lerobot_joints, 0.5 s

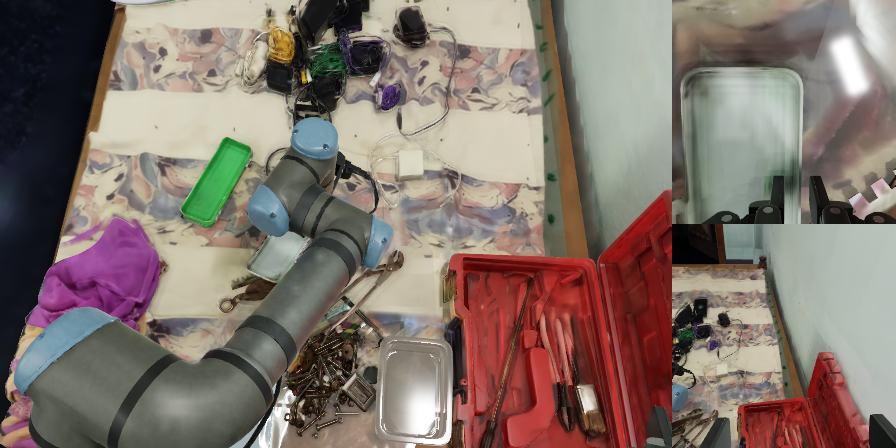R joints 68 -132 79 -91 -83 -12, 270 -235 730, 80 -20 -57, -17 -98 10, 88. L joints 64 -44 69 -109 -89 -2, 717 101 31, -8 4 -100, -41 -91 -1, 20. Camera 203 22 1160, 43 2 -90, 5 -100 0
{"right_j1.pos": 68.3, "right_j2.pos": -132.4, "right_j3.pos": 79.3, "right_j4.pos": -90.5, "right_j5.pos": -83.0, "right_j6.pos": -12.0, "right_grip.pos": 100, "left_j1.pos": 63.8, "left_j2.pos": -43.8, "left_j3.pos": 68.9, "left_j4.pos": -108.7, "left_j5.pos": -89.3, "left_j6.pos": -2.4, "left_grip.pos": 22}

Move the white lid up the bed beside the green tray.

{"right_j1.pos": 68.3, "right_j2.pos": -132.4, "right_j3.pos": 79.3, "right_j4.pos": -90.5, "right_j5.pos": -83.0, "right_j6.pos": -12.0, "right_grip.pos": 100, "left_j1.pos": 63.8, "left_j2.pos": -43.6, "left_j3.pos": 69.0, "left_j4.pos": -108.7, "left_j5.pos": -89.4, "left_j6.pos": -2.4, "left_grip.pos": 0}
